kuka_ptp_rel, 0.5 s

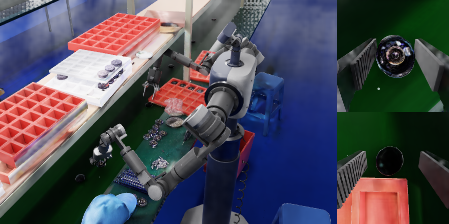R joints -48 64 83 -65 56 102 -79, 610 -320 64, 8 49 -87, 99 -14 1, 63. L joints 53 76 -70 -91 -36 90 16, 583 347 50, 40 -35 -85, -66 -75 -1, 47. Camera -258 1455 1289, 31 -76 -56, -93 -38 0

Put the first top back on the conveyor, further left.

R: GRIP(65.4)
L: PTP_REL {A1 1.77, A2 0.24, A3 0.12, A4 1.69, A5 0.77, A6 -2.92, A7 1.43}
L: GRIP(35.9)
